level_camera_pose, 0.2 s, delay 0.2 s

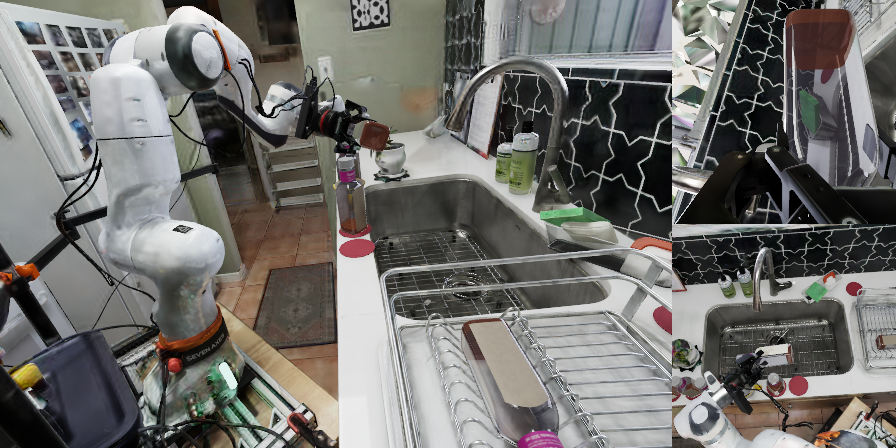R 59 174 846, 65 14 -75, -36 92 -15, 59. Camera 675, -6 44 90, 99 13 0
R515543462565514425464592485059

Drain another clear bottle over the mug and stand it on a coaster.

R504549477581474448468555423020
